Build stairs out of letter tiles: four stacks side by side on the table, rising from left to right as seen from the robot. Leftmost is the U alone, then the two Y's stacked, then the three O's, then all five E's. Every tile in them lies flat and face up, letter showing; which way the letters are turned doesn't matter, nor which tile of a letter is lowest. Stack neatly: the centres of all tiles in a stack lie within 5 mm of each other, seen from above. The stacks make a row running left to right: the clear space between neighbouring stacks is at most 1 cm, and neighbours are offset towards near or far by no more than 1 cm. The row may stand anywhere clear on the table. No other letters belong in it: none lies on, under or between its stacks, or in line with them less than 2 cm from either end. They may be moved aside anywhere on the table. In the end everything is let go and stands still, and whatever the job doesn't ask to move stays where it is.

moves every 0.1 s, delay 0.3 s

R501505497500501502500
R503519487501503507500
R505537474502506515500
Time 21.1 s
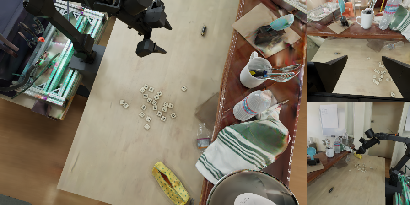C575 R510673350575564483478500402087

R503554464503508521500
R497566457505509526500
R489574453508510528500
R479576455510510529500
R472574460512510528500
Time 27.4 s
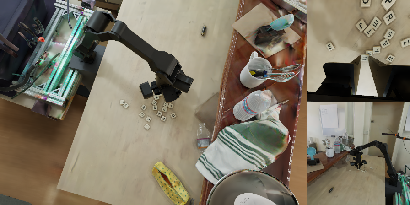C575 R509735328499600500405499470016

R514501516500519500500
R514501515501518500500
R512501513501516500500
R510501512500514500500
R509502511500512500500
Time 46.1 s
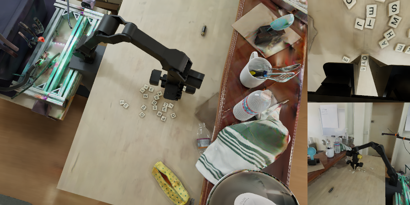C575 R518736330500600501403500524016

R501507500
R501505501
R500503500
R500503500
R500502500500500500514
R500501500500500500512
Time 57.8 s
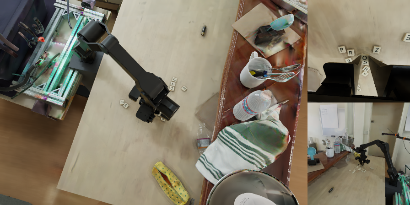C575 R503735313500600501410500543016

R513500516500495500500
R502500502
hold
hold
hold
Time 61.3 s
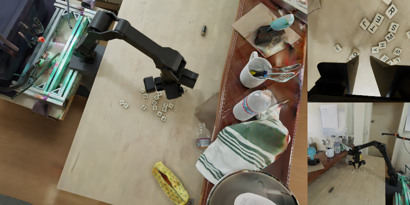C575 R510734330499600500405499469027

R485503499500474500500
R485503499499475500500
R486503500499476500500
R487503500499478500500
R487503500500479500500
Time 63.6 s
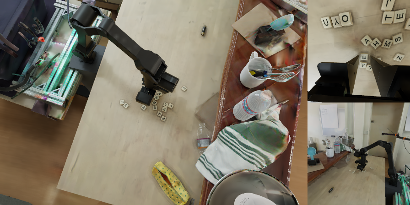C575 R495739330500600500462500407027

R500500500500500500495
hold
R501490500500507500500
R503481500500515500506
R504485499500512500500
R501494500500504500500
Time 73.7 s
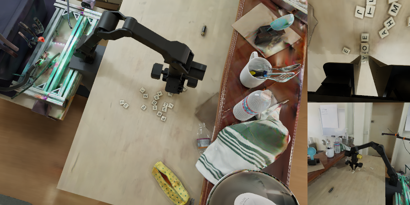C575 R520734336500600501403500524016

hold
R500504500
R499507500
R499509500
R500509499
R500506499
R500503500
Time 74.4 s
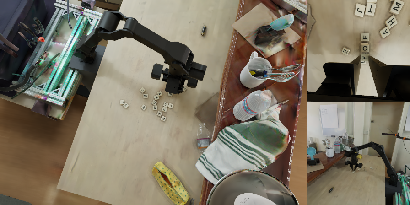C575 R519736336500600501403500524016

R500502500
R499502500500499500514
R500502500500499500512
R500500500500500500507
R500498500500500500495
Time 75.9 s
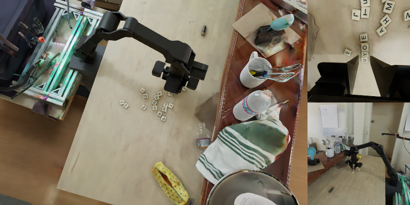C575 R520733335500600501407499536027

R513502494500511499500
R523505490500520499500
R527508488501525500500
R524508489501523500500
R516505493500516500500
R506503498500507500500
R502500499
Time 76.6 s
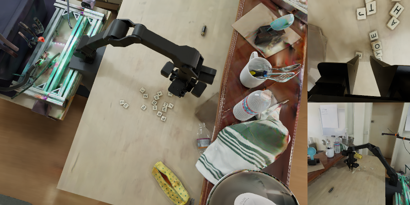C575 R530736330500600500423500563027

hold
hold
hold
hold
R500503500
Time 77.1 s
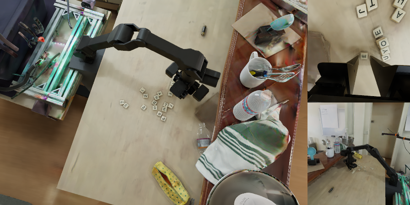C575 R531737330500600500427500568027

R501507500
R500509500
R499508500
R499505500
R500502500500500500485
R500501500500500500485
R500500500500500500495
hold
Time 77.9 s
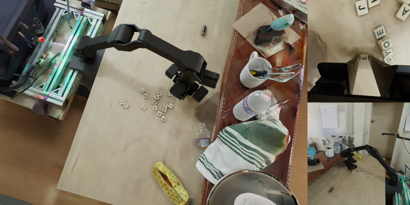C575 R531740330500600500427500568017

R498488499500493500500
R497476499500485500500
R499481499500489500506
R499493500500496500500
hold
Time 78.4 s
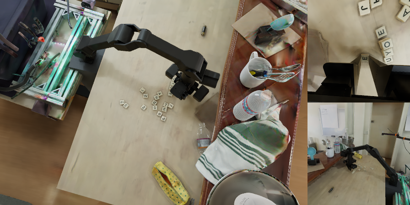C575 R531735329501600500420500560016

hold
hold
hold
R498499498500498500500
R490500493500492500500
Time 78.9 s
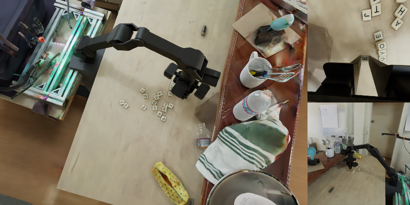C575 R531734329500600500418500557016

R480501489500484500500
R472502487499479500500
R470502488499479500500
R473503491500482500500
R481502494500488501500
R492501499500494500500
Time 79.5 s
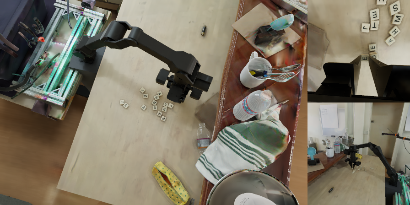C575 R521734325500600501406500535016

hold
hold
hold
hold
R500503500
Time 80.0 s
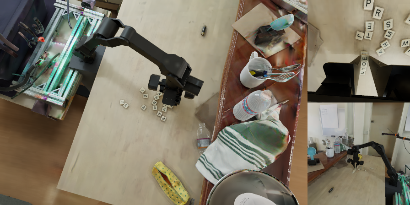C575 R516734324500600501403500524016

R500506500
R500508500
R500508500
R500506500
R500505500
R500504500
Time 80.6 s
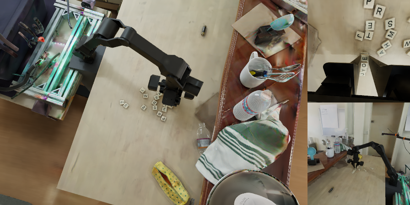C575 R516737324500600501403500524016

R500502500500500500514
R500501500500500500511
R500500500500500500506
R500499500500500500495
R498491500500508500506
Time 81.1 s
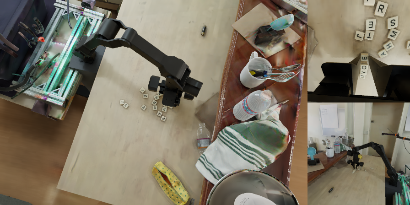C575 R516738324500600501403500524025

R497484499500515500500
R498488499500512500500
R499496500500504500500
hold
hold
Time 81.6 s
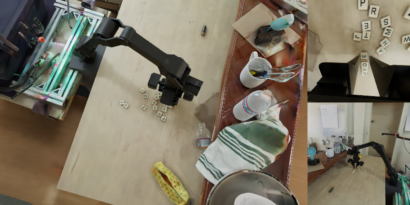C575 R515734324500600501407500537024

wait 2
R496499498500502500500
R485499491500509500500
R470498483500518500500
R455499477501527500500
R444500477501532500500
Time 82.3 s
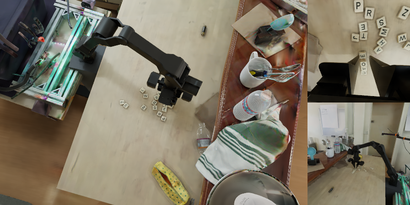C575 R513734323500600501408500540024

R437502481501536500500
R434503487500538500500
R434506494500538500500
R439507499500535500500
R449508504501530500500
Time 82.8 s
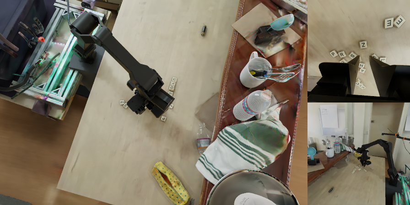C575 R485734313500600501444500583024

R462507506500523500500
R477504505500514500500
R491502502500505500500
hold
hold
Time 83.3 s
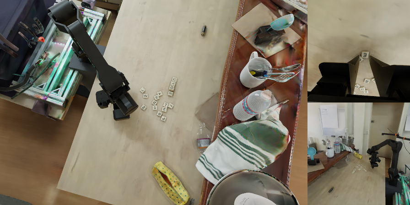C575 R462736314500600501488499599024

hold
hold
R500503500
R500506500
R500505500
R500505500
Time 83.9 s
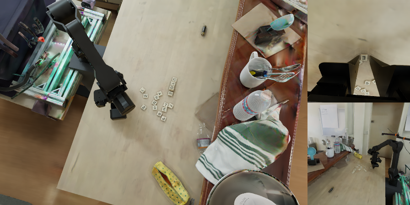C575 R462737314501600500488500599024

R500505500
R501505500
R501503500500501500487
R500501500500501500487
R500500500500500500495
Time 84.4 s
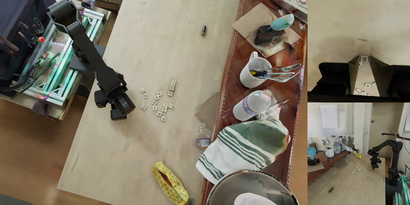C575 R462739314501600500488500599024

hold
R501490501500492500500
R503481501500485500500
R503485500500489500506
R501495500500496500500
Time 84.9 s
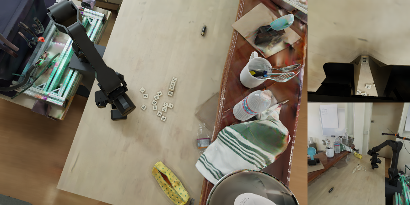C575 R462739314501600500487500599016

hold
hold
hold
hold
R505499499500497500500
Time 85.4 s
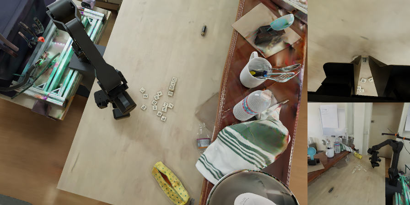C575 R462735314500600501476499597016

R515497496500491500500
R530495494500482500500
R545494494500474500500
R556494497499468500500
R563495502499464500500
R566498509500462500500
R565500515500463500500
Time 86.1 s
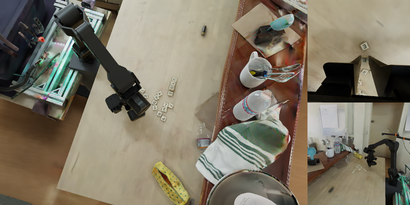C575 R479733312500600501445500583016

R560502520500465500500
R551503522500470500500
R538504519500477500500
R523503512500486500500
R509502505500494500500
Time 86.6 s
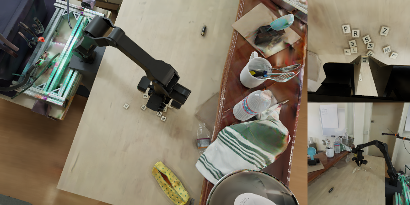C575 R510733320500600500406500535016

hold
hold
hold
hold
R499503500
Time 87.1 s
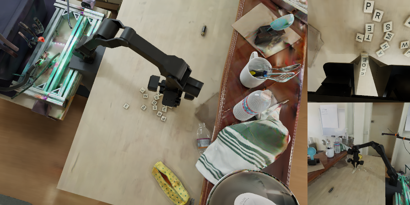C575 R516734323500600501403500524016

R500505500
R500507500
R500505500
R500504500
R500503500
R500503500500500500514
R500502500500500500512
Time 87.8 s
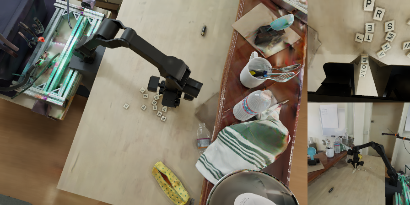C575 R516736323500600501403500524016

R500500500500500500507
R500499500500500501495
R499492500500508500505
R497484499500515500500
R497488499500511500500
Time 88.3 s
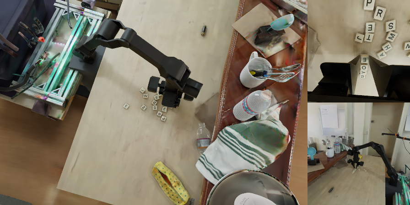C575 R516737323500600501403500524027

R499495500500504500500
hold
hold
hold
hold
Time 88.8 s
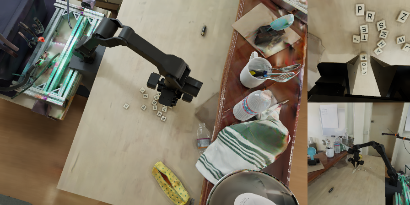C575 R515733323500600501407500536027

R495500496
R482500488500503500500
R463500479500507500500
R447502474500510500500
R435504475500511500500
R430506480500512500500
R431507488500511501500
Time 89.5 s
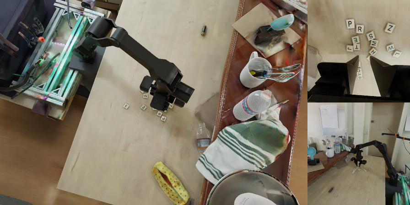C575 R502733316500600501410500544027

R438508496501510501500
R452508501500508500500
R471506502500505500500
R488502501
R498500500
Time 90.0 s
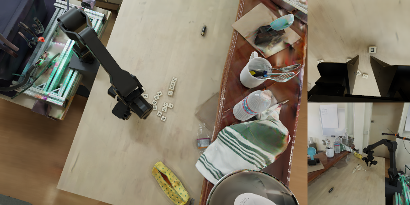C575 R470736310500600501420499560027

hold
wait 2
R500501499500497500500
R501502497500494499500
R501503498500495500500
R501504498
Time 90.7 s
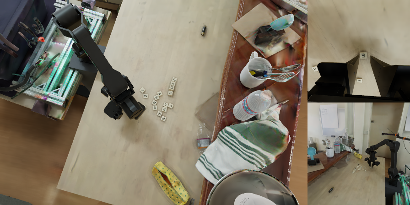C575 R468737311500600501419499559027

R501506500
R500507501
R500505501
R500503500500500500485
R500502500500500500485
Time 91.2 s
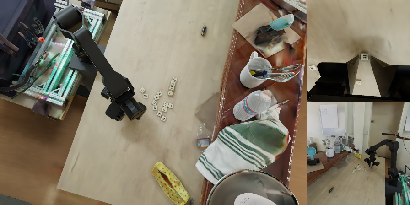C575 R468739310500600501417500556027

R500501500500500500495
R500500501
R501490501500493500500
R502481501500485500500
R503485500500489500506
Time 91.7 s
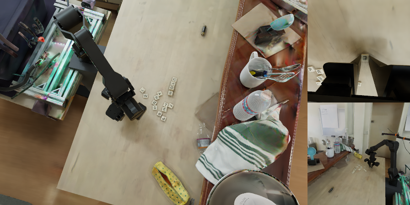C575 R468739310500600500417500556016

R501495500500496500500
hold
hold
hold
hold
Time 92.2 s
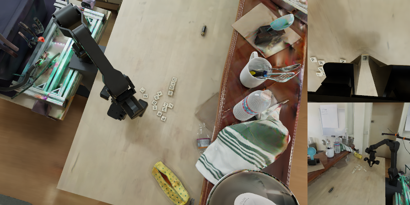C575 R469735310500600500411500546016

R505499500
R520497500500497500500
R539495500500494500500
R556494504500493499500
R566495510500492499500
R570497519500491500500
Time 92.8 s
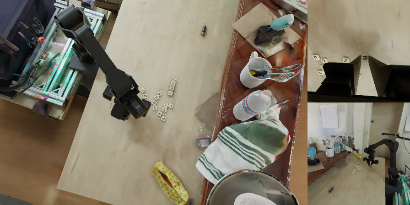C575 R476734310500600501409499542016

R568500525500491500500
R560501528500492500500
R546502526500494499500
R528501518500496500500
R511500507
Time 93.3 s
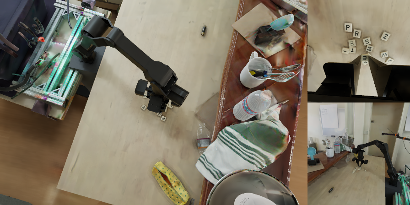C575 R509734320500600501404500527016

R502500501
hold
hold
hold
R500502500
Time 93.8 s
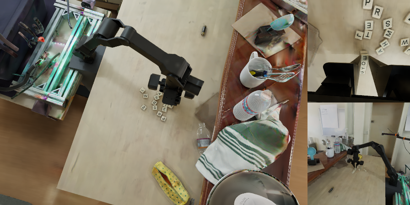C575 R516734324499600501403499524016

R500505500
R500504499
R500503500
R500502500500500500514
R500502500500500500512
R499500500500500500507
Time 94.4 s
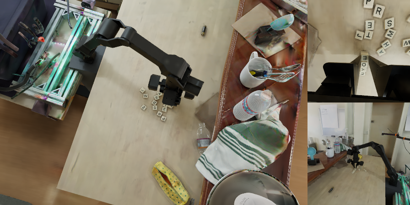C575 R516736324500600501403499524016

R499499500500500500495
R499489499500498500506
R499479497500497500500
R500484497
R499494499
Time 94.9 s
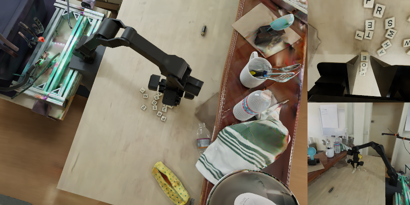C575 R517735324500600501403500524028

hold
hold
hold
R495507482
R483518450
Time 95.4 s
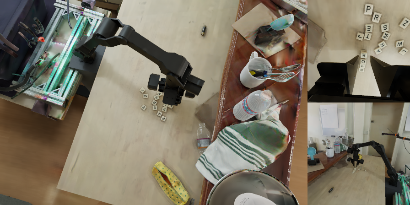C575 R516730323500600501402500521028

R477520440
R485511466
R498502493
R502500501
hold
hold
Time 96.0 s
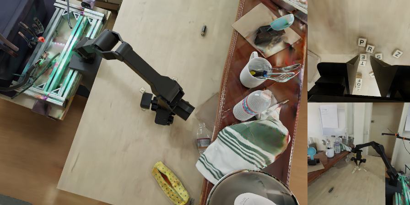C575 R509737307499600501402499521028

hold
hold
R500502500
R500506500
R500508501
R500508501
